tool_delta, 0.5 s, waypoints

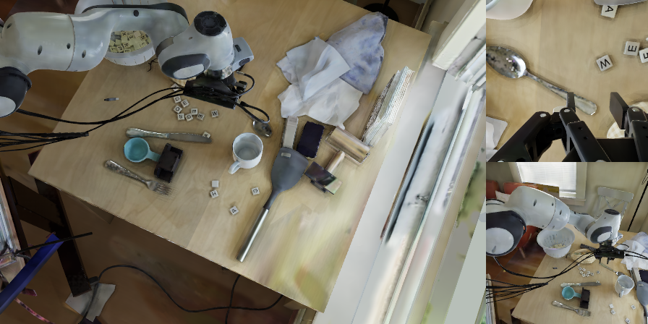R -40 1307 586, 7 100 -4, -95 8 30, 42. Camera 1395, 1 96 29, 100 -1 0

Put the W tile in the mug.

R525522506495501553501
